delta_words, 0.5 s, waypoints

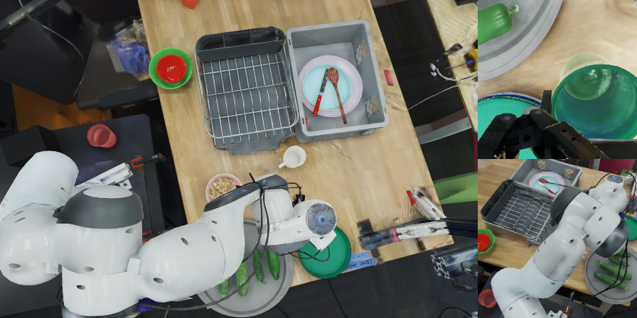R 180 1004 -32, 0 100 -1, 7 1 100, 77. Camera 1114, 0 99 16, 100 0 0

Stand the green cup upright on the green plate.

R left 12 up 6 away 2 tipaway 1 ccw 1 close 39
